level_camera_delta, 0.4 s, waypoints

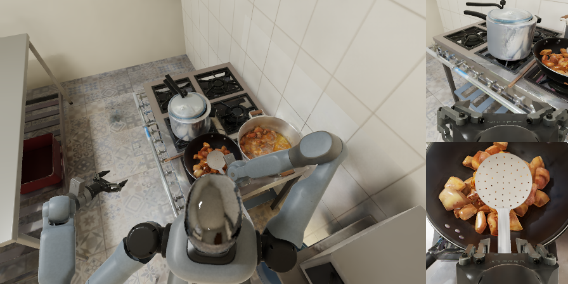R 81 1102 530, -15 93 35, 92 0 40, 45. L -427 971 473, 35 58 74, 90 1 -44, 103. Camera 1210, 2 82 57, 100 -2 0

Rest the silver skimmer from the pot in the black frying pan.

R501466498501500500501
